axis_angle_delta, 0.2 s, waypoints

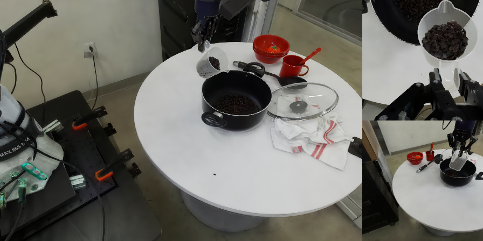R 571 33 258, 0 9 -100, -95 -30 -3, 25. Camera 146 -479 646, 36 56 -75, 82 -57 -3

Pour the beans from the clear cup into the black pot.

position: 0.6 0.8 0.6; rotation: 0.81 0.26 0.52 3.1; gripper: 0.0
